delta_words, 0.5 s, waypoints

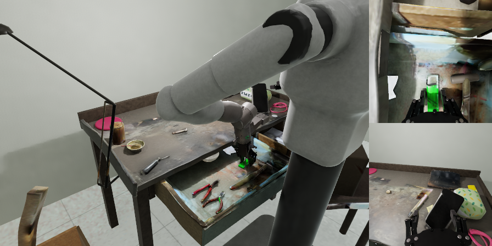R 422 373 1055, -74 28 61, 64 1 77, 70. L 259 618 805, 25 94 23, 69 -1 -73, 34. Camera 542, 0 48 88, 100 0 0

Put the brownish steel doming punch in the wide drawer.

L left 11 up 101 near 3 cw 1 open 1
